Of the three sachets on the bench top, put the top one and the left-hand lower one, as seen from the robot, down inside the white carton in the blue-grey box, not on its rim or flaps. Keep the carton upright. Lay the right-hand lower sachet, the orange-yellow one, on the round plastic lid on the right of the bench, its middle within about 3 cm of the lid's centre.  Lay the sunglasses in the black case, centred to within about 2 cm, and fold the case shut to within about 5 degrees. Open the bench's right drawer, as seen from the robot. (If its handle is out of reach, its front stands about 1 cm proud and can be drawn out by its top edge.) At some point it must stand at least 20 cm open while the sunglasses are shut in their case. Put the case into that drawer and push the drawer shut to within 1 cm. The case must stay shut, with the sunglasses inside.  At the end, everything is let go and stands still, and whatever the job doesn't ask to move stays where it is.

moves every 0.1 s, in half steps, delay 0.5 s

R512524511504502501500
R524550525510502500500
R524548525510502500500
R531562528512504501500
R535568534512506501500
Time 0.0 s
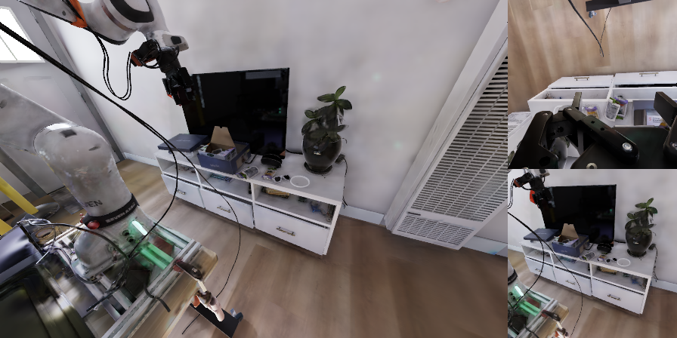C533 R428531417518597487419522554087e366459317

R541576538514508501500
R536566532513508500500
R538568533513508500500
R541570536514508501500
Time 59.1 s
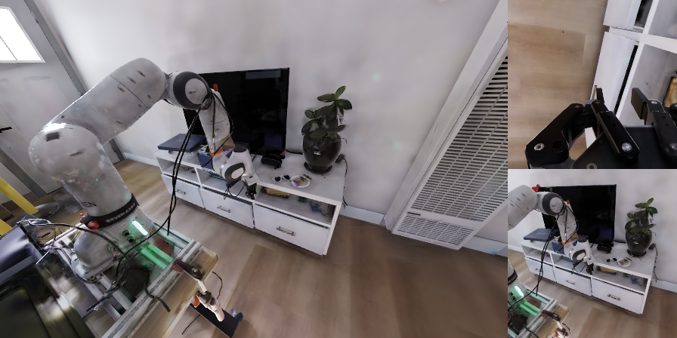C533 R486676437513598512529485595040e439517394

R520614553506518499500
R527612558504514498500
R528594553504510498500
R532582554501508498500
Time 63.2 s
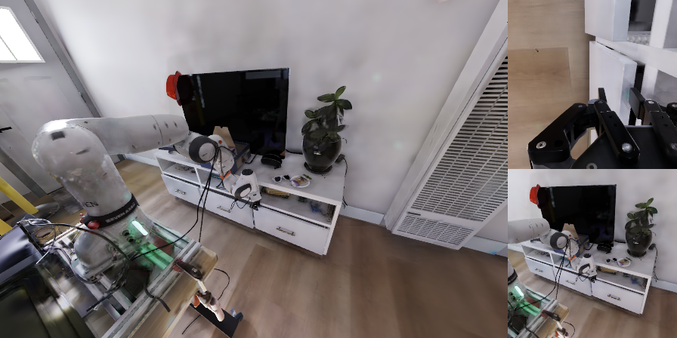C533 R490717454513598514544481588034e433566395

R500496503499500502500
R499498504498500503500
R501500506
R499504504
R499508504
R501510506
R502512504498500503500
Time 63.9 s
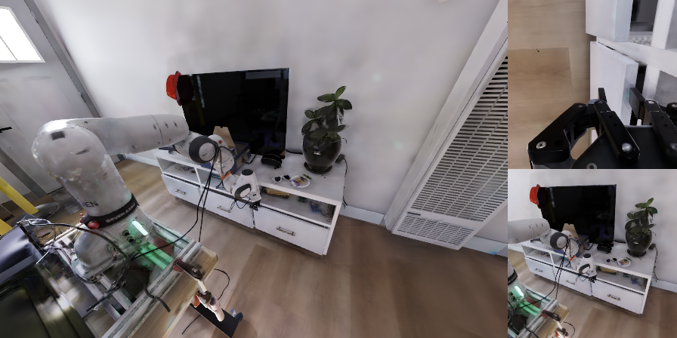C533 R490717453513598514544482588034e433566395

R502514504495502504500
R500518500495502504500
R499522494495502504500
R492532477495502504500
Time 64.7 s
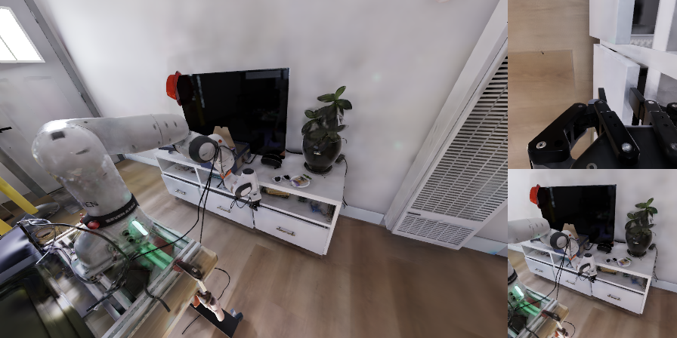C533 R489717453510599512545485588034e433565395

R448570389491500506500
R435574366491500506500
R439574372488498506500
R444572381487498508500
R450574393486498509500
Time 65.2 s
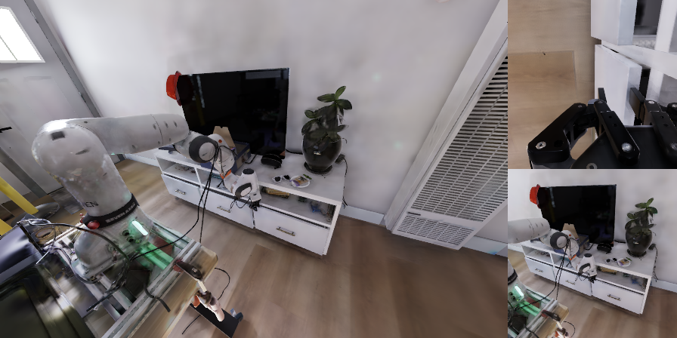C533 R488718453509599512545485588035e433565395

R459548412487498508500
R468522426488498506500
R478496449488498506511
R492472474489498504511
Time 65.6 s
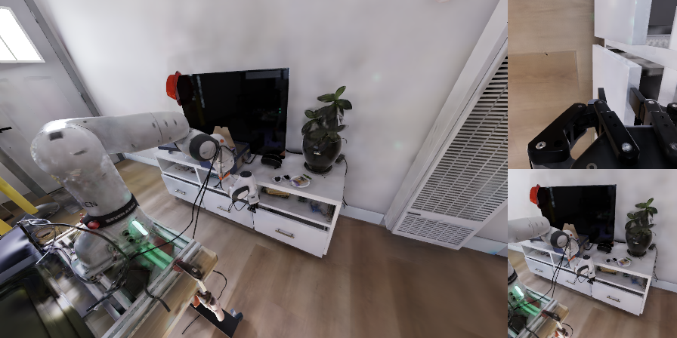C533 R486718448511598514546483587035e435562395

R509478504491498506533
R525484534492498504525
R526506539492498504524
R526530539494500501516
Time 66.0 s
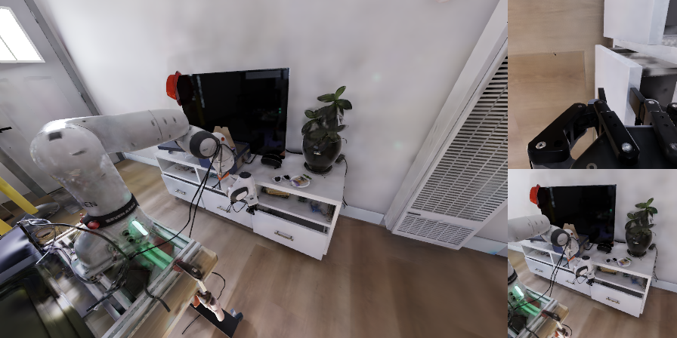C533 R484718443509599511546486588036e436560395

R518552523496500499507
R510570510
R498570483
R488560463
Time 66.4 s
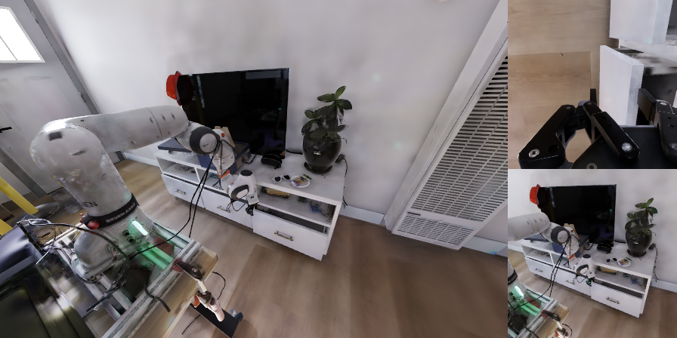C533 R484715443506599508546490588058e437557396

R479542444
R476524432502502494500
R474516431
R461514408
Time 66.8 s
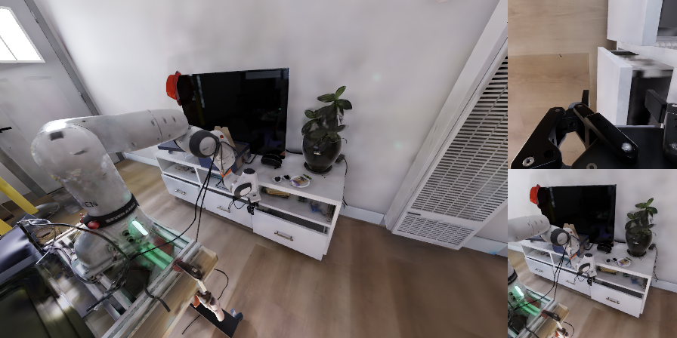C533 R485718446503600507545493589070e435561396

R453512392
R449510387
R446508382
R444506378495498504500
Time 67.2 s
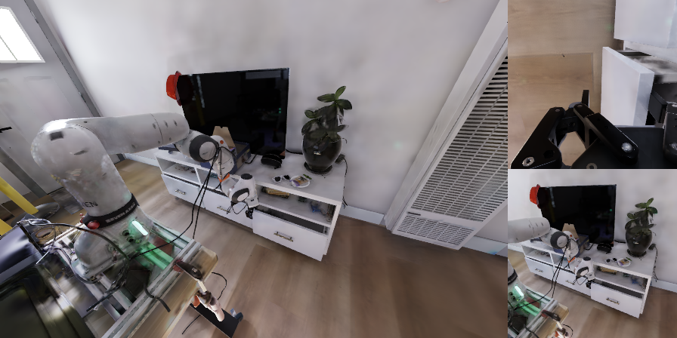C533 R482722441506600508546490588071e435564395

R445504384
R445502384
R445502386
R449502392
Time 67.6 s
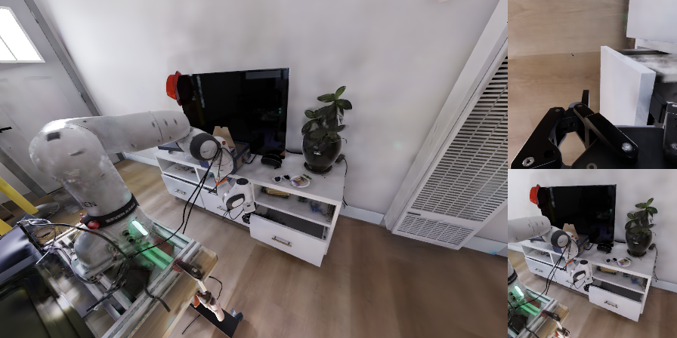C533 R477723432507599508546489588071e438561393

R449502392
R447502390
R449502394
R449502394
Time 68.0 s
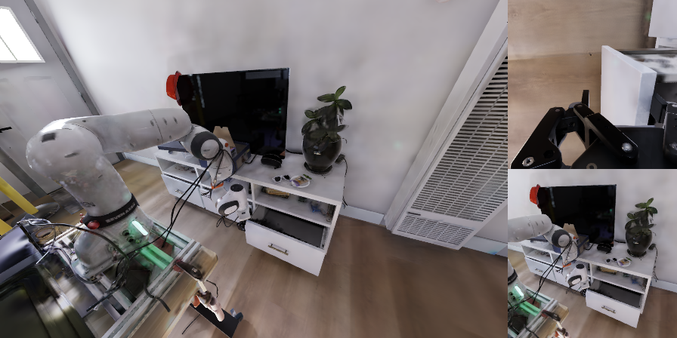C533 R470724418507600507546490588071e441558390

R449502394
R463502420
R472502437
R479504452
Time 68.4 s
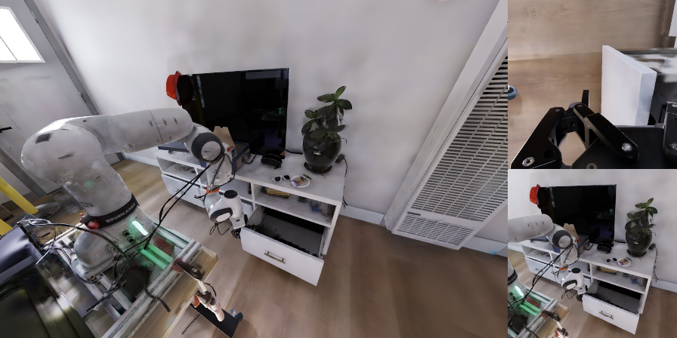C533 R464724405506600507546491588071e445558386

R495498484
R502494497
R508490506
R508490506
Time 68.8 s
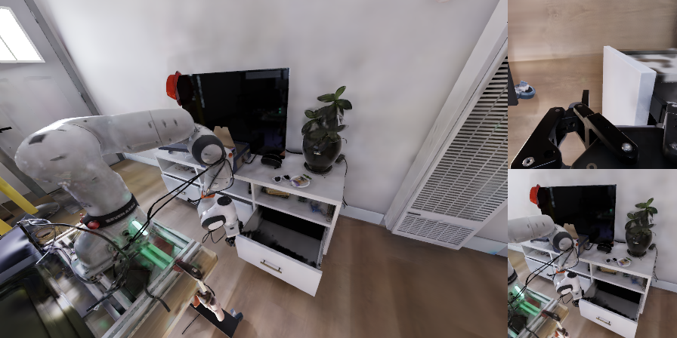C533 R457723393505600506547492588071e449558381

R514472515
R516454519
R512460514
R507470508
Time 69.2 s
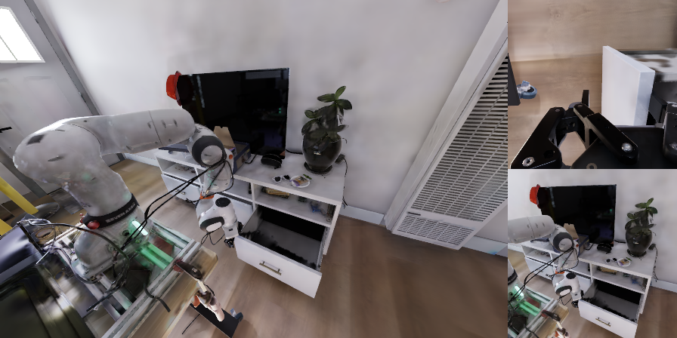C533 R457723392506600507546491588070e450557380

R503486500
R499496494
R500502493
R502504494
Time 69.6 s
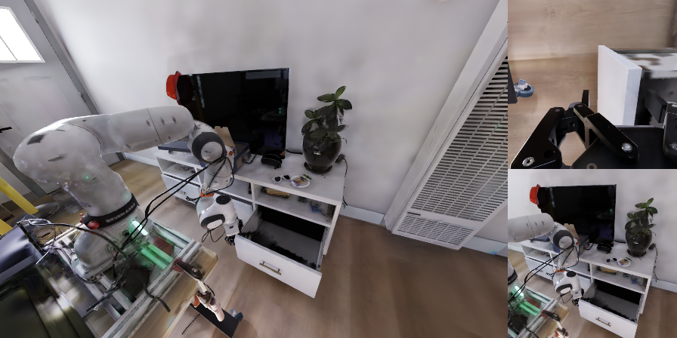C533 R458719394506599508546490588070e450554381

R504504495
R506502499
R506502499
R507502500
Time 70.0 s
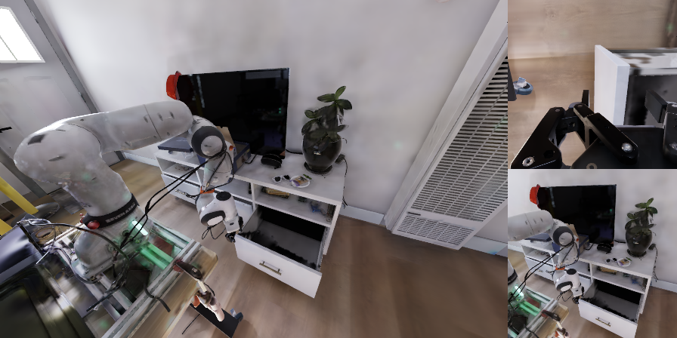C533 R459716396506600508545490589070e450550382

R506504499
R504504501
R503504500
R502504501
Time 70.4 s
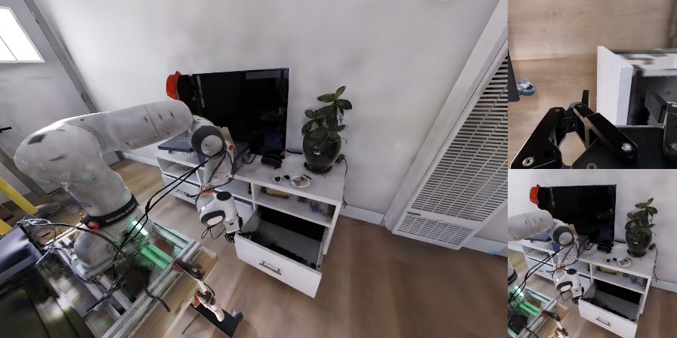C533 R458716395505600507546492589070e450550382

hold
hold
hold
hold
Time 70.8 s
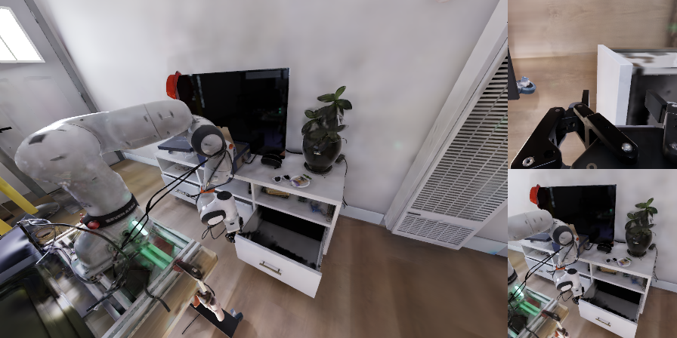C533 R459716395505600506545492589070e450550383

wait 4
R502476507
R506448512
R514408528
R517374538501500498500
R522348554503502500489
R519338564503502500489
R521336573504502501483
R521338576504500501491
R521340576504500501483
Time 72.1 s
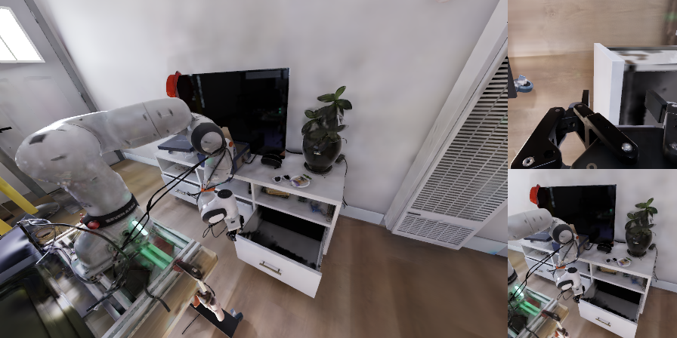C533 R461712397507600507545491589070e450546383

R522344571503500500491
R522346571503500500484
R522348571504500498491
R525350571504500498484
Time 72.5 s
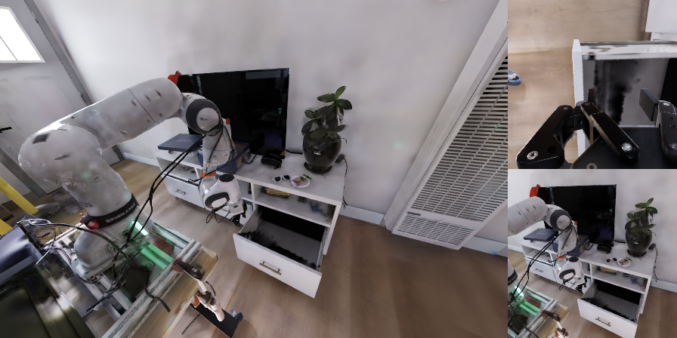C533 R468694409509599510546487588054e448529387

R527352570504500498491
R533360572504502498485
R537366578505502496493
R544378588506502495488
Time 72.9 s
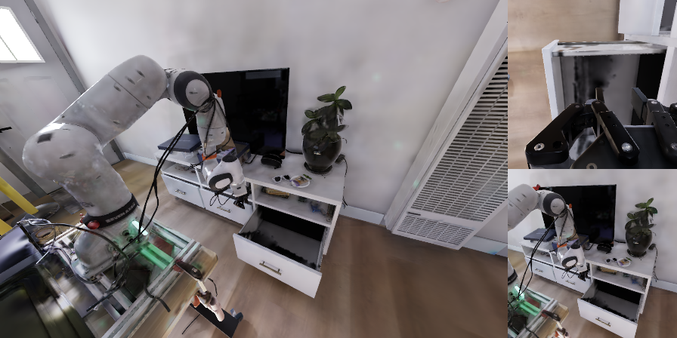C533 R474675423511599513546483587036e442512388

R553390597509500494494
R553412592509500494490
R551432583508502496495
R549448574506502495500
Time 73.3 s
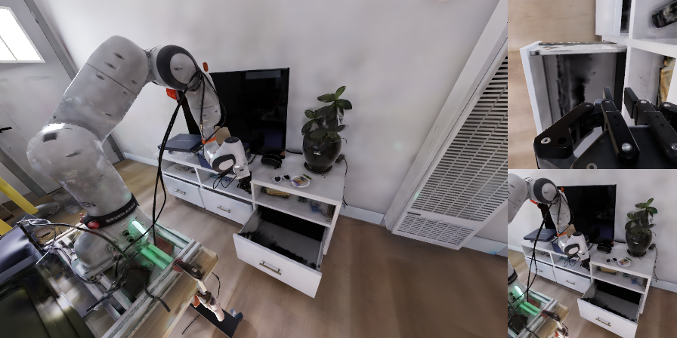C533 R479656437513598517545479587018e435498388

R536466552
R538474556505500496500
R543480562505500496500
R552482574506502495490
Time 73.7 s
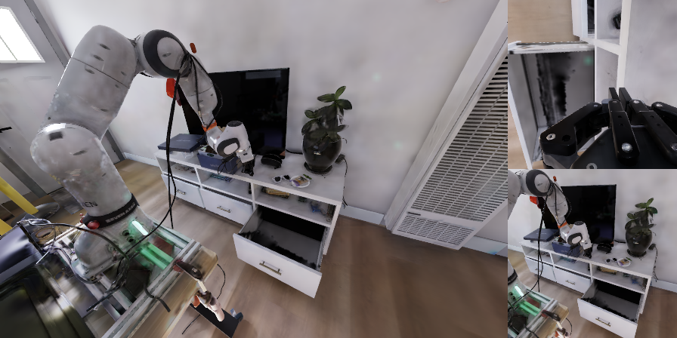C533 R486641452516596522545473585006e429492389

R544490561505502496496
R546496565506502495496
R549502572506500495500
R556502579508500493500
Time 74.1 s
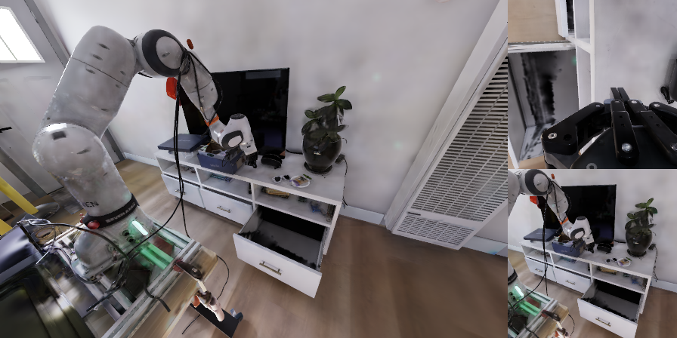C533 R491634461518595525544470584004e427492390

R548504566506500495500
R551506568506502495500
R555508574506502495500
R561508583509502494500
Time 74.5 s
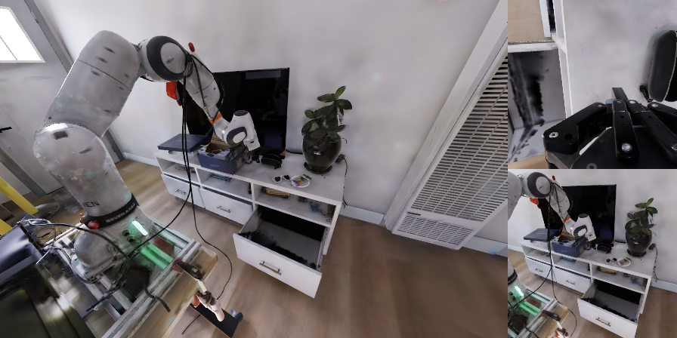C533 R497632471520594528544466583000e427495393

R551508568506500495500
R551510568508500493500
R552512564506500495500
R552510564506500495500
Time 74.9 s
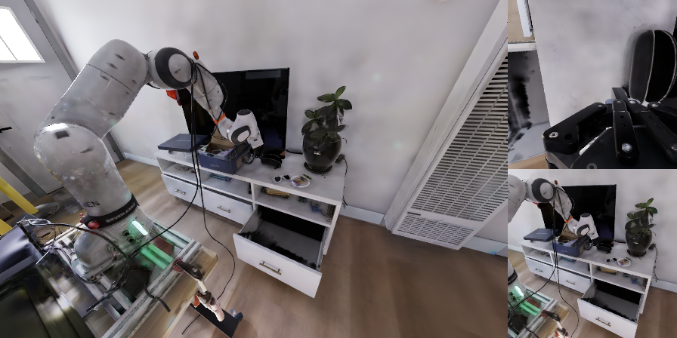C533 R502631481522592531544462582000e429501396

R548508559506502495500
R543506550505502494500
R539506542504500495500
R532506534
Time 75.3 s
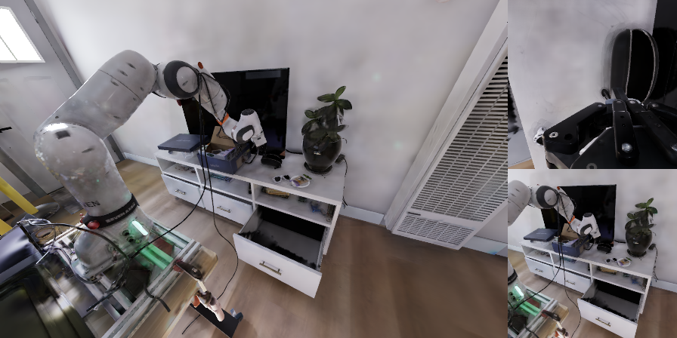C533 R508631491524591534543458580000e430509399

R528504529502500497500
R529502524
R527502520504500495500
R526502519
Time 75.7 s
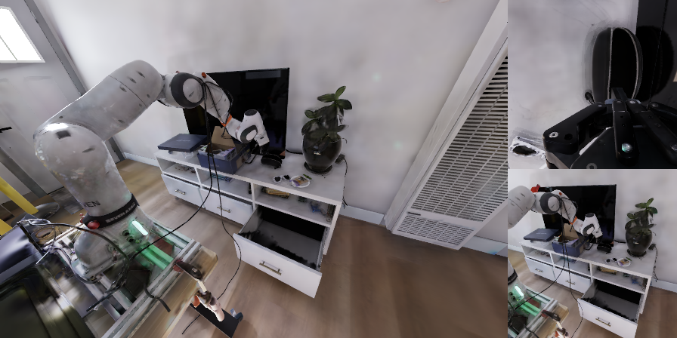C533 R513632498526589537543455579000e431517401

R524504518
R520502513
R518502509
R516500505
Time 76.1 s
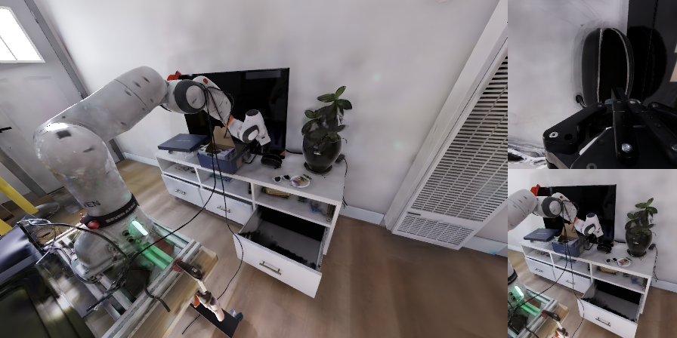C533 R515633503526589538542454578000e431521402

R514500501
R514500498
R514500498
R511500498
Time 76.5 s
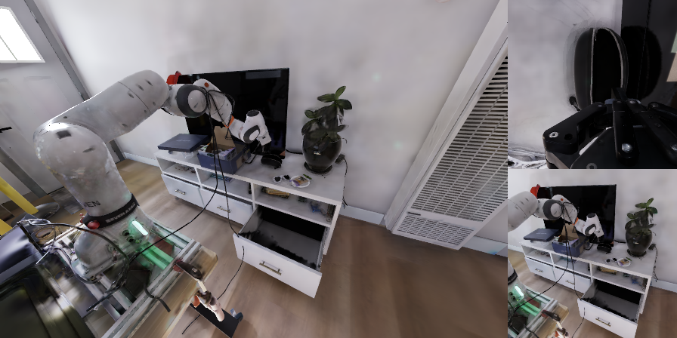C533 R516633505527588539542453577000e432525403

R508500499
hold
hold
hold
